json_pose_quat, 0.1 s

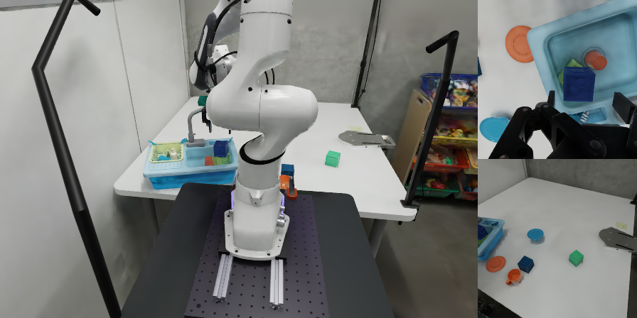R 449 186 200, 0 -1 -100, 3 100 -1, 79. Camera -662 -32 725, 86 11 -50, 13 -99 0
{"arm": {"position": [0.449, 0.186, 0.200], "rotation": [0.001, -0.017, -1.000, 0.006], "gripper": 0.079}}

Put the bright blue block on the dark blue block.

{"arm": {"position": [0.457, 0.188, 0.189], "rotation": [-0.003, -0.017, -1.000, 0.003], "gripper": 0.078}}
